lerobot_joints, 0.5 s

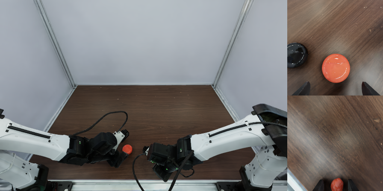R joints 81 98 52 -26 9 27, 85 -67 14, 21 27 -94, 79 -62 0, 35. L joints -71 81 30 0 -17 -20, 155 107 43, 48 -47 -74, -70 -71 0, 74. Camera -173 -3 655, 77 1 -64, 0 -100 -1
{"right_j1.pos": 80.5, "right_j2.pos": 97.9, "right_j3.pos": 51.8, "right_j4.pos": -26.4, "right_j5.pos": 8.9, "right_j6.pos": 27.1, "right_grip.pos": 37, "left_j1.pos": -70.9, "left_j2.pos": 81.1, "left_j3.pos": 29.9, "left_j4.pos": 0.2, "left_j5.pos": -17.2, "left_j6.pos": -20.2, "left_grip.pos": 78}

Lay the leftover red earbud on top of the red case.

{"right_j1.pos": 80.5, "right_j2.pos": 98.0, "right_j3.pos": 51.8, "right_j4.pos": -26.4, "right_j5.pos": 8.9, "right_j6.pos": 27.1, "right_grip.pos": 36, "left_j1.pos": -71.1, "left_j2.pos": 79.5, "left_j3.pos": 30.3, "left_j4.pos": -0.4, "left_j5.pos": -18.2, "left_j6.pos": -20.4, "left_grip.pos": 78}
